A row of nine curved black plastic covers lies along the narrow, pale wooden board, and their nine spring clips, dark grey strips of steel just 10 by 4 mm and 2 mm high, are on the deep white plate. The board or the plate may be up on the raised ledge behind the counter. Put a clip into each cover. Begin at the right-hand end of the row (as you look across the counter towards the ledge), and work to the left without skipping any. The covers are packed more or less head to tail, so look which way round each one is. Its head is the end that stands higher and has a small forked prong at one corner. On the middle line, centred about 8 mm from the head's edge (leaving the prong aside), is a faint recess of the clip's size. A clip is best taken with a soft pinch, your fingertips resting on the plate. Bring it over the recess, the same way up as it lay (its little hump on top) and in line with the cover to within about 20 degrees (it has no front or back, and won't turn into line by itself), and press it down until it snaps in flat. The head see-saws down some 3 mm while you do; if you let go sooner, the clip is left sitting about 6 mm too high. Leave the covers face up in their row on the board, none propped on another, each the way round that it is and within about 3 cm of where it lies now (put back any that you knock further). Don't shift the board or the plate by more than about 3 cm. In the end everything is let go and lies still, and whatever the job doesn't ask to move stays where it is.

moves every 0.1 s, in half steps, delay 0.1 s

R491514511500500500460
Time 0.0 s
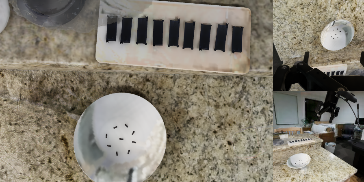C583 R522608199490596528401488506089e557560064

R483530521500500500460
R463562545497500499460
R444590567496500498460
R425622589492500498460
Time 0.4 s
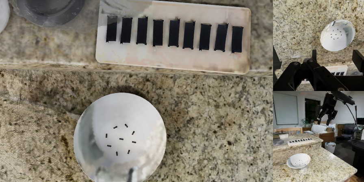C583 R521611200491596528401489506066e557559066

R413642603487500499460
R406658614482500498471
R403664621481500496480
R406662629479500495491
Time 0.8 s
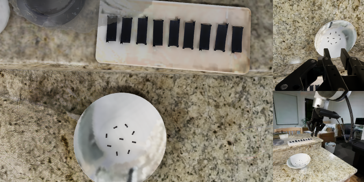C583 R509633213493597522400492505021e552551086

R407660633479500495500
R410654631479500497500
R412650627479500497500
R422638616480502499500
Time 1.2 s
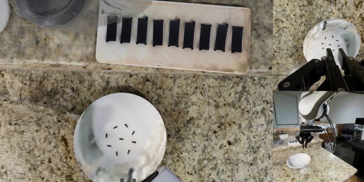C583 R497657227497599512400497504016e547548118

R429628606482502498500
R440610589484502498500
R447596575488502496500
R459574554491502497500
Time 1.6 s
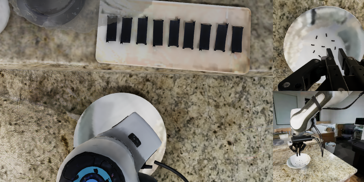C583 R488677239499600503400498504016e546556146

R474556540495502496500
R487534528
R496516522
R500502517
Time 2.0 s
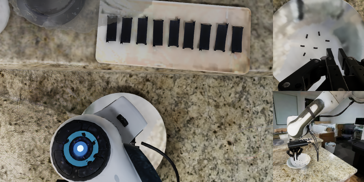C583 R484687243499600499400499504016e544563157

R500496514
R502494513
R502494513
R503494512
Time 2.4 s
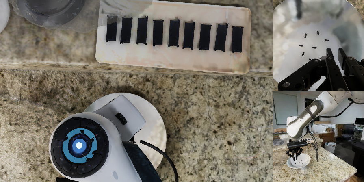C583 R483688243499600499400499504016e544564158

R502496511
R503498505
hold
hold
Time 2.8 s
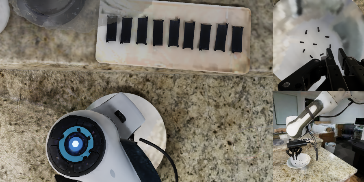C583 R484687245500600500400500505016e543564158

hold
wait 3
R500506500
R499512503500502500500
R499514503
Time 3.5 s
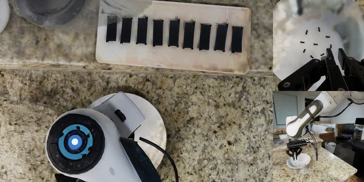C583 R484687245500600500400500505016e543564158

R499518503
R498520504
R497518507501502502500
R496518508
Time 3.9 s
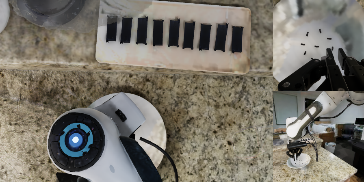C583 R485690244501600499400501506016e543565159

R496518508
R496518508
R494518509
R492520510
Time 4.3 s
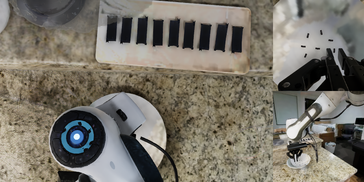C583 R485692244502600498400502507016e543566161

R491518508505502504500
R491518508505502504500
R491518508505502504500
R492518510505500504500
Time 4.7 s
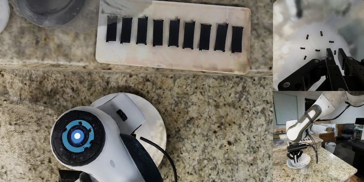C583 R485694244502600498400502507016e543567162

R492518510505500504500
R492518510503500505500
R491516508504500507500
R493516507506500506500
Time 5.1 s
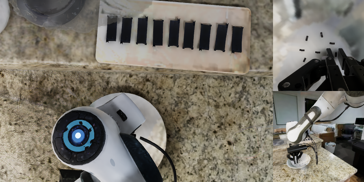C583 R485696244502600497400503507016e542568163

R494516506506500506500
R495516503505500504500
R500500500500500500500
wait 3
R500500500500500500485
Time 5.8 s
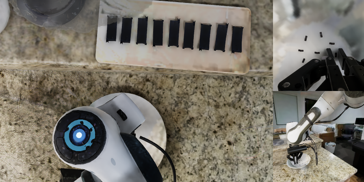C583 R485698245502600498400502507016e542569163

R500502500500500500485
R500502500500500500487
hold
hold
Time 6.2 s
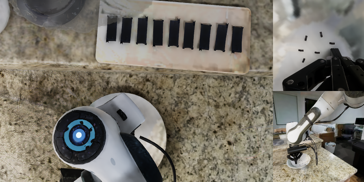C583 R485698245502600498400502507002e542569163

hold
R500484500
R503468501
R514432507
R526400514
R553370529
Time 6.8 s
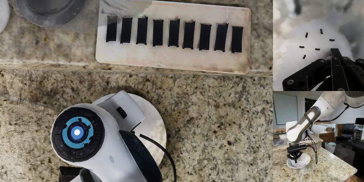C583 R485694246503600498400503508002e542568162

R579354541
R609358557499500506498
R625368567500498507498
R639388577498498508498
